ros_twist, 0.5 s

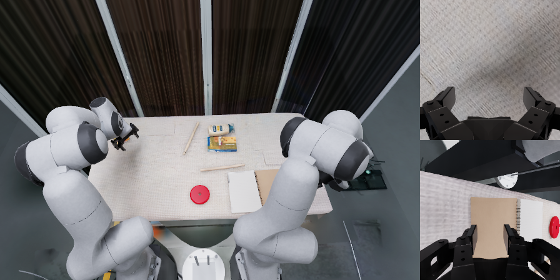R 252 -479 77, -23 68 -70, -5 71 70, 34. L 564 341 70, 3 -13 -99, -73 67 -11, 84. Camera -159 -43 1137, 56 -3 -83, -5 -100 0

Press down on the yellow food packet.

right_twist: {linear: {x: 0.000, y: 0.001, z: -0.002}, angular: {x: 0.01, y: 0.01, z: 0.00}}
right_gripper: {position: 0.034}
left_twist: {linear: {x: 0.079, y: 0.094, z: -0.001}, angular: {x: -0.05, y: -0.01, z: -0.05}}
left_gripper: {position: 0.084}
